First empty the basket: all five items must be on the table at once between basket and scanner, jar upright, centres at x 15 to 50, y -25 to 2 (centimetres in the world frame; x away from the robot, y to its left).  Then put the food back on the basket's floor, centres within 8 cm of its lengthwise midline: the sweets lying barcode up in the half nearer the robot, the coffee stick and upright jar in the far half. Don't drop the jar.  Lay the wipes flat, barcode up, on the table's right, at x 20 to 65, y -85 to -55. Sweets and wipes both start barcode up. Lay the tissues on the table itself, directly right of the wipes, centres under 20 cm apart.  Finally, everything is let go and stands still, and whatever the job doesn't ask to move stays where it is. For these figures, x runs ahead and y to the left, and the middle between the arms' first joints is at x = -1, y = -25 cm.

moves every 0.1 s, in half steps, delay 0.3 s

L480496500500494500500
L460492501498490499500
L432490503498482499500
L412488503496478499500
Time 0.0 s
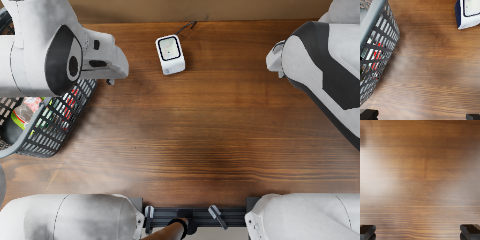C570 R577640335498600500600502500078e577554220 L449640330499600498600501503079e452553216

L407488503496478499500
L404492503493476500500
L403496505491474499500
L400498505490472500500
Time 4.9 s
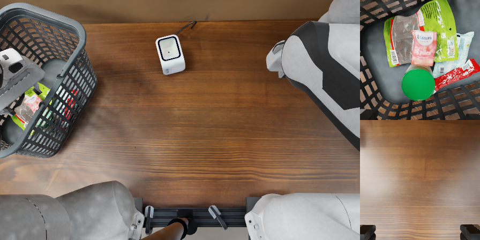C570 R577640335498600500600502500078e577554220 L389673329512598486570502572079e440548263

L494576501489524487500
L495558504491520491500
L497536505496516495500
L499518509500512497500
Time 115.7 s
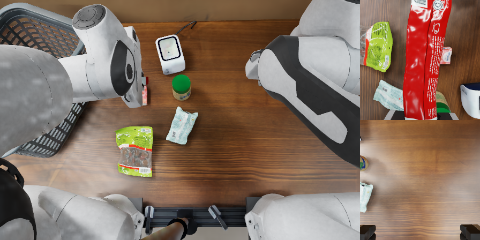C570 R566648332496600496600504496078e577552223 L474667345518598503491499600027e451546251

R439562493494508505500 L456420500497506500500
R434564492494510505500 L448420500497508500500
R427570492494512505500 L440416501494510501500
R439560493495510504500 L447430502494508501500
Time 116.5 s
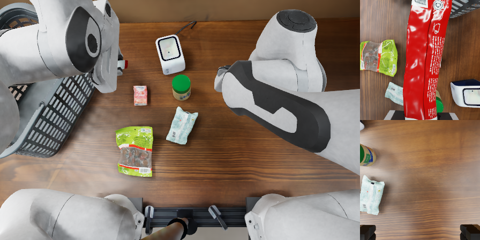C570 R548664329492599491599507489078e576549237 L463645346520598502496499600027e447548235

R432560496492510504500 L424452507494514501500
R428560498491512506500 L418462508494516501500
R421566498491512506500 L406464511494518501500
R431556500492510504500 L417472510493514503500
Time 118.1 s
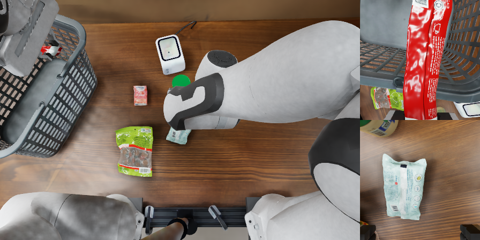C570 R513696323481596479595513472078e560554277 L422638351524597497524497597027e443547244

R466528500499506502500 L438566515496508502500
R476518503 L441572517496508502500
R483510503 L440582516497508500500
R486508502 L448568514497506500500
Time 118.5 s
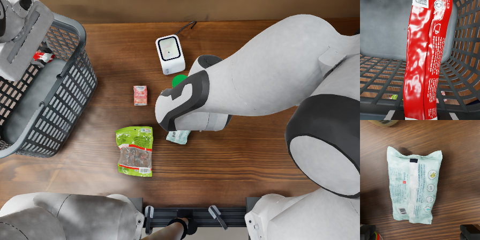C570 R507701322479595477594513470078e556557283 L413646351523597494531498595027e442547252

R487506501 L451574514497506500500
R487506501 L452578515497508500500
R490506500 L451588514497508500500
R493506500 L455574512496506502500
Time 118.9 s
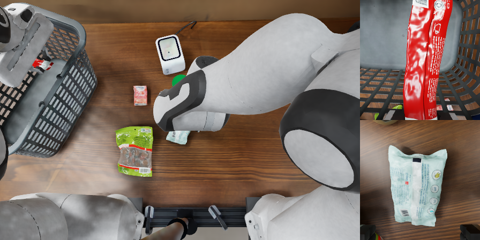C570 R506702322479595477594514469078e555558285 L407657351523597493535498594027e442548261

R496504499 L456580510496506502500
L457584511496506502500
L455592512498508503500
L460576511498506503500
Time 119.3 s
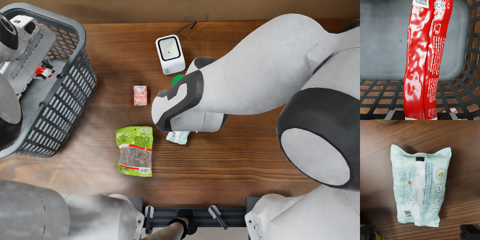C570 R504702322478595478594514468078e555558286 L403668351524597492539498592027e442550271

L463582510496506502500
L466586513496506502500
L466596513498506503500
L471580514498506503500
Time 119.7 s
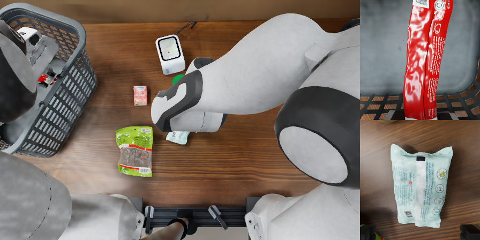C570 R504703322478595478594514468078e555559286 L399679351524597491542498591027e441554281

L472584512498506503500
L475580514499506502500
L476572513499506502500
L479568512
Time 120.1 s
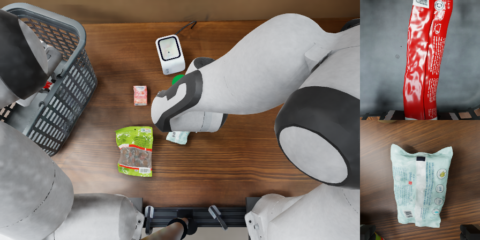C570 R504703322478595478594514468078e555559286 L397691350524597490545498589027e440559291

L481560513
L482552514
L484538516
L485532514
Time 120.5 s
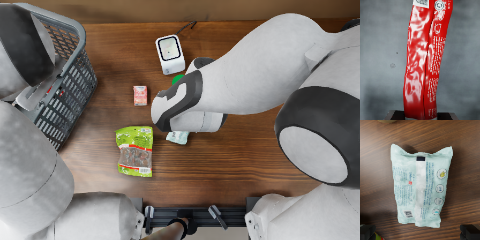C570 R504703322478595478594514468078e555559286 L395700350524596489547498588027e438564298

L485528514
L486528512
L486528512
L487530511
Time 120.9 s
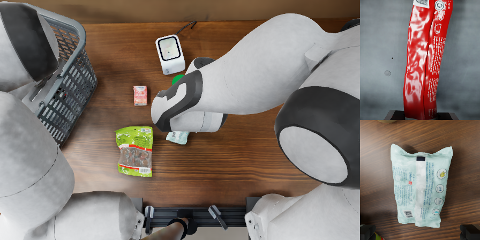C570 R504703322478595478594514468078e555559286 L395705351524596489548498588027e437567302

L487530511
L487526511
L486520512
L486514512
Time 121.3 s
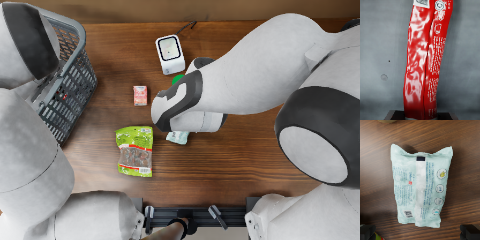C570 R504703322478595478594514468078e555559286 L395708351524596489548498588027e437568303

L486510512
L487510511
L487510511
L490510510
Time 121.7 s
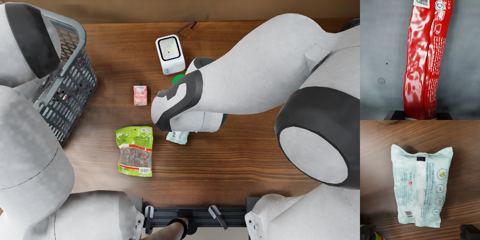C570 R504703322478595478594514468078e555559286 L395710351524596489548498588027e436570304

L493508507
L496504502
hold
hold
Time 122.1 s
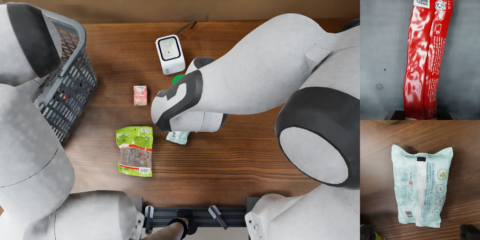C570 R504703323478595478594514468078e555559286 L394710352524597489548498588027e436570305

hold
hold
L501498498500500500525
L501498498500500500525
L501498498500500500515
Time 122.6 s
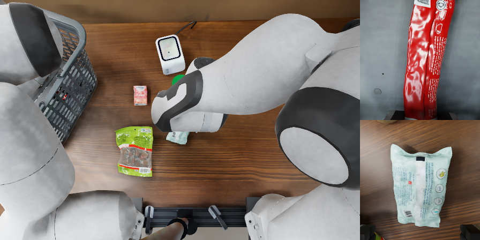C570 R504703322478595478594514468078e555559286 L393711352523597489548499588027e436571306

hold
hold
hold
hold
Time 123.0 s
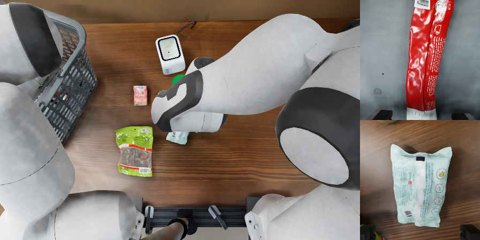C570 R504703322478595478594514468078e555559286 L393711352523597489548499588052e436571306

hold
R502512497503502507500 L497480500
R503522492506502512500 L493462503
R505536489513502516500 L489432505
R510550490516502519500 L489406505
R509552491514500518500 L496406502
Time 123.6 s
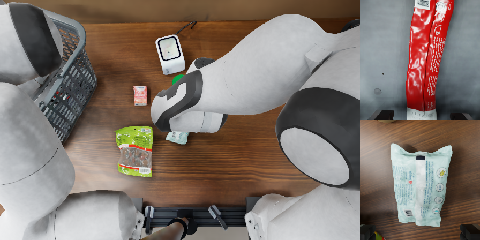C570 R504703322477595479593515467078e555559286 L393711352523597489548499588050e436571305

R507554497508498513500 L502398497
R500552503503498510500 L509394491494498498500
R493548510501498506500 L512398487491498499500
R484544513 L514394483491498499500
